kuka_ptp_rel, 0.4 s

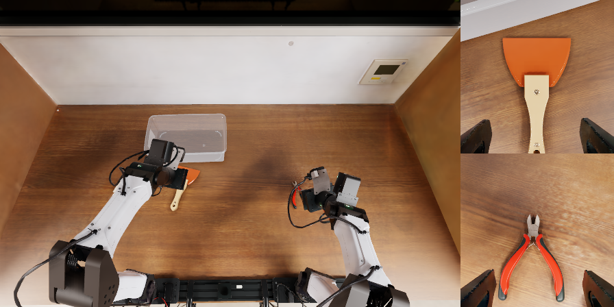R joints -19 73 37 -23 -19 -29, 303 -294 92, 57 15 -81, 26 -96 1, 63. L joints -13 88 64 -43 0 2, 348 175 123, 37 -9 -93, -25 -97 0, 63. Camera 26 -8 896, 47 -1 -88, -1 -100 1

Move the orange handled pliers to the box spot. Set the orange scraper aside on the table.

R: PTP_REL {A1 3.13, A2 12.50, A3 -1.31, A4 14.60, A5 1.99, A6 3.35}
R: GRIP(62.2)
L: PTP_REL {A1 -0.37, A2 8.78, A3 -5.58, A4 13.96, A5 -0.26, A6 0.20}
L: GRIP(62.0)
